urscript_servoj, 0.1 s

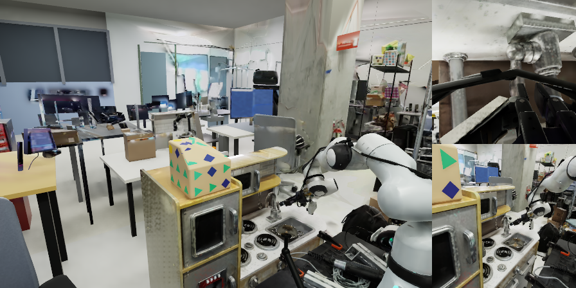R joints -29 72 -1 -70 91 136 -123, 743 -280 102, 73 38 -57, -38 92 12, 16. Camera -202 808 853, 81 -52 -26, -54 -84 0
servoj([-0.5057, 1.2513, -0.0130, -1.2157, 1.5834, 2.3764, -2.1430])
rq_move(207)

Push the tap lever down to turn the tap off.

servoj([-0.5074, 1.2433, -0.0030, -1.2309, 1.6002, 2.4041, -2.1628])
rq_move(238)
